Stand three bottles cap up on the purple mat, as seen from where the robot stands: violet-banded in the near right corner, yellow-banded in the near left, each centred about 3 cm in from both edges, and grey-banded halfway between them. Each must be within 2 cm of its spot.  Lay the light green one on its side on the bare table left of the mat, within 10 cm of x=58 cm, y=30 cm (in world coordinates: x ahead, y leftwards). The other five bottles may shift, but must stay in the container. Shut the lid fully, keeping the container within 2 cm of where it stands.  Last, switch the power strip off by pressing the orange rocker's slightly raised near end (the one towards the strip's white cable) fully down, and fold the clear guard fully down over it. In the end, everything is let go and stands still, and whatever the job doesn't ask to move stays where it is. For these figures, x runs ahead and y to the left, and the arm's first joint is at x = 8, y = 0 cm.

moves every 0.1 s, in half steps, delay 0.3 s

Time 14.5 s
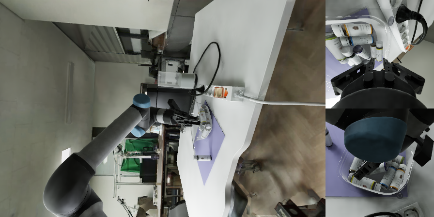C505 R344552325554575461583446513027

R504506498
hold
hold
hold
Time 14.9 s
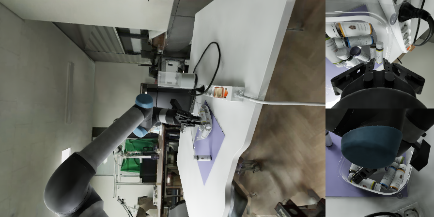C505 R345555324554574461583446513027

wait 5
R500500500500500500473
R500500500500500500473
R500500500500500500473
hold
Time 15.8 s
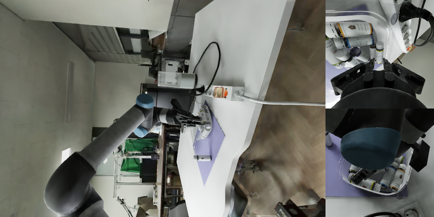C505 R345555324554574460583446513027

R492488504500500500478
R484478505500500500479
R476454501500500500479
R468434498
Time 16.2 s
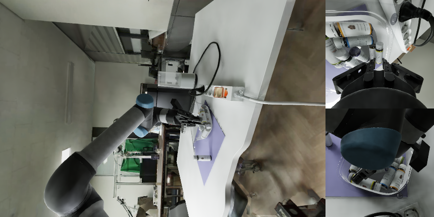C505 R345555324554574460583446513021

R470430494
R472428492
R480444495
R486460497
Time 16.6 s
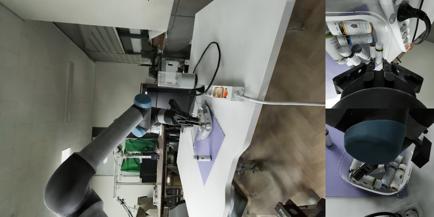C505 R344552324555574460583446514021

R490472499
R492480502
R494486502
R496492502
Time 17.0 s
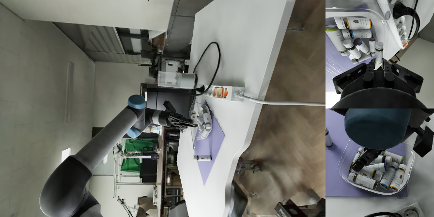C505 R341546323555573460583446514021

R498496502
hold
hold
R502504500
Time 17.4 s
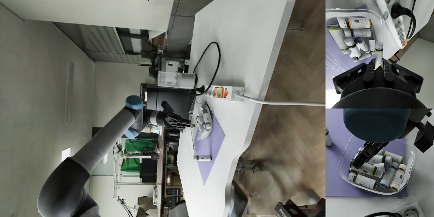C505 R341544323554574460583446513021

R502504500
R502504500
R502504500
R502504500
R502504500
R502504498
R493502488504500496490
R483500477512498493490
R457494445531496486490
R433486418549494479490
R404482384570492474490
R384478359586492471490
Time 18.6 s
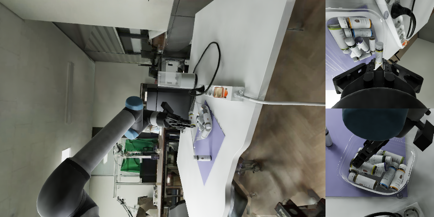C505 R340544322555574462582445512021

R371482342602492476490
R363488332611492482490
R360500330622492495490
R360512328630492505490
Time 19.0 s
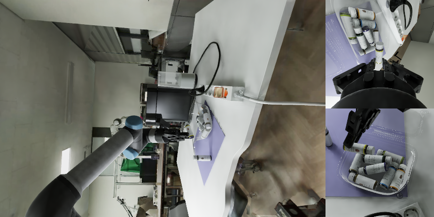C505 R330543310564575483576435499021

R369532340637492522490
R378546351640492534490
R403562382628492543490
R423572407613490549490
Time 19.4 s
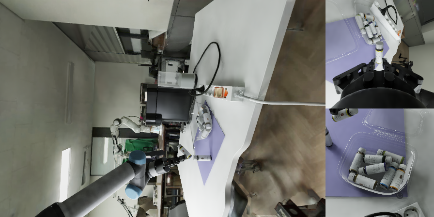C505 R313543290568570521572438470021

R448572435588492543490
R467566454566492536490
R482556471543494526490
R489548481527496518490
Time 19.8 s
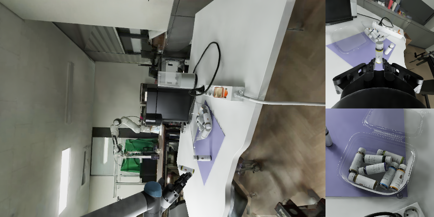C505 R300551276557557559581473448021

R495542490516498509490
R496538494508498504490
R498528496
R500518496
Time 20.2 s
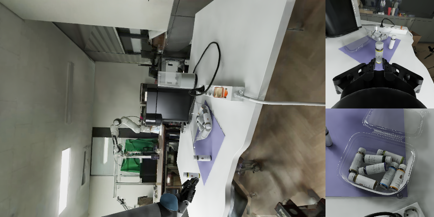C505 R297558272549550572584495446021

R500510498
R500506498
R500504498500500500526
R500502498500500500526
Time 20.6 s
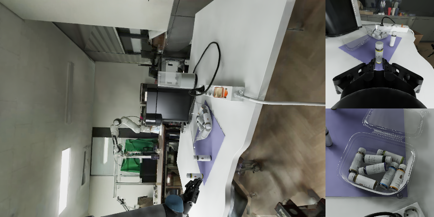C505 R297561271548548573584498447021

R500502498500500500526
R500500498500500500526
R500500498500500500517
hold
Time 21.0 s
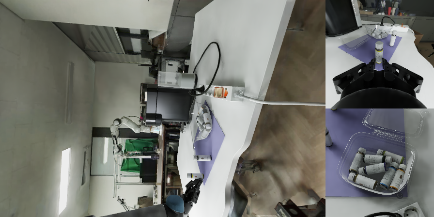C505 R297562271548548573585498447025

hold
hold
hold
R492488492
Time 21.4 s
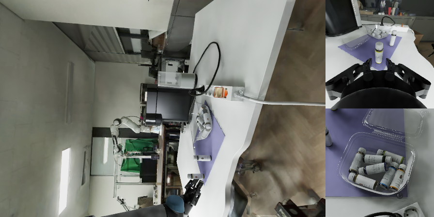C505 R297562271548548573585498447047

R487476483
R483440475498508508500
R480404471497516516500
R493374488494534532500
R506354504491550546500
R528358536490572564500
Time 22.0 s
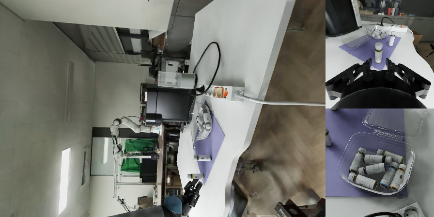C505 R296560269548549573584497446047

R549370561490590578500
R573396592491608592479
R589418617492620600479
R608446642494628606479
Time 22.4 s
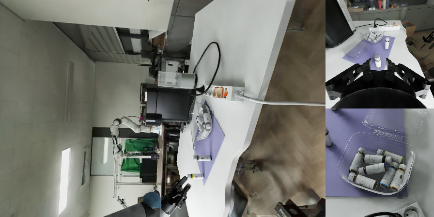C505 R296545269552560561572509431047

R619470661498632608490
R626494676502632606494
R630510684504632604500
R628526684506628601500
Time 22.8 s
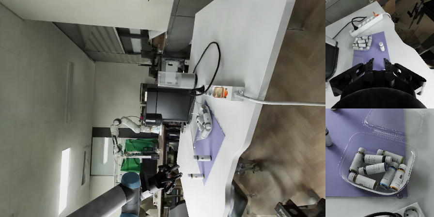C505 R307535282547582534525525406029

R628536680508626597500
R613538659507612585500
R600540640508598575500
R578532607507576558500
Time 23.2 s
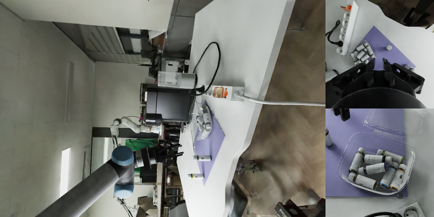C505 R322537302520597515462522410026

R558526579505556544500
R537516552502536528500
R522510531501520516500
R513506517502510508500
